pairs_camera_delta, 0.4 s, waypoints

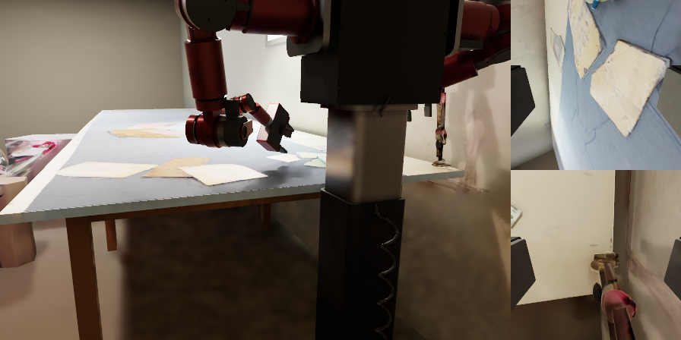R 600 -201 1384, 16 95 27, 94 -23 25, 78. L 115 -112 1400, 50 37 78, -31 92 -24, 78. Camera 273, 0 -98 -21

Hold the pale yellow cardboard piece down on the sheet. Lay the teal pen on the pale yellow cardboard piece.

R: position x=-2 y=-28 z=+41 rotation rx=+12.0 ry=+7.7 rz=-10.1 grip=-1 | L: rotation rx=+0.0 ry=+0.0 rz=-0.1 grip=-1
